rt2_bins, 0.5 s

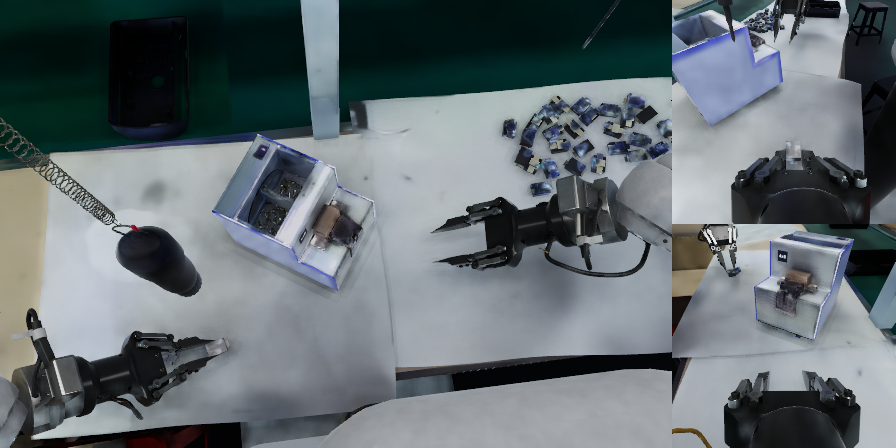R 314 -151 52, 8 75 -66, 99 -10 0, 42. L 210 184 43, 20 -74 -64, -97 -26 0, 18. Camera 121 23 879, 28 -3 -96, -12 -99 0

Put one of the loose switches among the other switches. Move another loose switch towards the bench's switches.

0 111 143 129 130 127 134 130 123 108 128 128 128 113 253
